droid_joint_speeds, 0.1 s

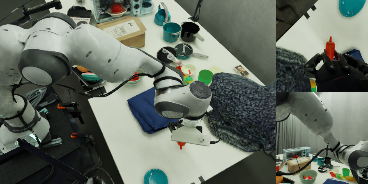R joints -29 38 -1 -96 2 134 -85, 593 -338 70, 1 0 -100, -82 58 -1, 35. Camera 255 -604 929, 25 53 -81, 91 -42 0

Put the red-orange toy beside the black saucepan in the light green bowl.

[0.00, -0.01, 0.00, -0.01, 0.00, 0.00, 0.00, 1.00]
